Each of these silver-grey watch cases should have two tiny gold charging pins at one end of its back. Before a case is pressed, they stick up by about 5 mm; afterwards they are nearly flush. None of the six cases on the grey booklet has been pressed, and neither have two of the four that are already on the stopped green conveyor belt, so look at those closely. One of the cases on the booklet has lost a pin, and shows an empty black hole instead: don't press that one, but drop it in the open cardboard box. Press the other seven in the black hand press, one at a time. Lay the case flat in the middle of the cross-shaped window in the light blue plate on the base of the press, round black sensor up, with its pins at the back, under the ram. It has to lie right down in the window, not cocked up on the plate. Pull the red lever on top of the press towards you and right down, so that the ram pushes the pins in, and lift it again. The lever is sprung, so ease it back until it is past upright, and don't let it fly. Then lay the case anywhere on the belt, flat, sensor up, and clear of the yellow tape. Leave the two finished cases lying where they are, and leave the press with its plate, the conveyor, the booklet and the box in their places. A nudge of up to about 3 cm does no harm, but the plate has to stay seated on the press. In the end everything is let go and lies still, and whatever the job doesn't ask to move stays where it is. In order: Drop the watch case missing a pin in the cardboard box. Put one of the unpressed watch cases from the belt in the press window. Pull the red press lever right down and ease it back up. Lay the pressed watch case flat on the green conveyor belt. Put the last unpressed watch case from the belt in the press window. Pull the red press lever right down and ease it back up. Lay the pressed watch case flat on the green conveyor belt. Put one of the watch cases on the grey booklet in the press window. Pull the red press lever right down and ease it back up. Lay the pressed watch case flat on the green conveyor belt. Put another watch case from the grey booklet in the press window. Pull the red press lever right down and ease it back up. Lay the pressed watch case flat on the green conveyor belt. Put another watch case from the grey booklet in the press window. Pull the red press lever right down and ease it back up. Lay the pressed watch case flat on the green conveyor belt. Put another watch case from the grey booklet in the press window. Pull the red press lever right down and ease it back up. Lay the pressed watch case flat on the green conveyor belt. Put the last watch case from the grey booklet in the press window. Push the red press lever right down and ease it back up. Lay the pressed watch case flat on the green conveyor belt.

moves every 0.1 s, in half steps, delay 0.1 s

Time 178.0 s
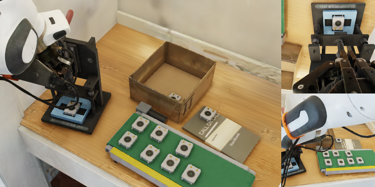C547 R443667424511594531404501529008e414556301

R513344553496500505500
R519360583495500506500
R524374604495498506500
R525402618494498508500
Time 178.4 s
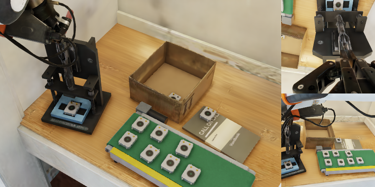C547 R446641431512594532404502530008e412555298

R528426628494498508500
R528466628494498508500
R529494626495498506500
R523526601495498504500
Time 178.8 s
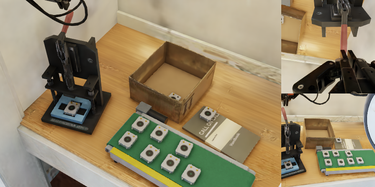C547 R451629450510594532404500529008e417561311

R514546577495498504500
R503558548493498502500
R499560527
R496552515
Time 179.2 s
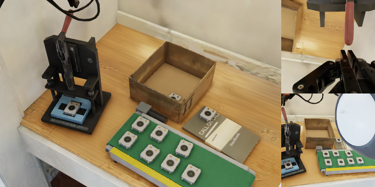C547 R454639458509595529404500529008e421568321

R496544512
R491526495
R486512479
R478484456
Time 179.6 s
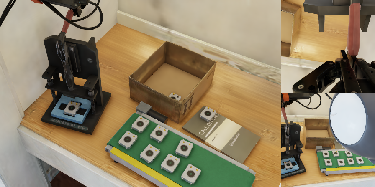C547 R454645460508595529404500528008e422570324

R474462435
R468446410
R462440385
R459450366
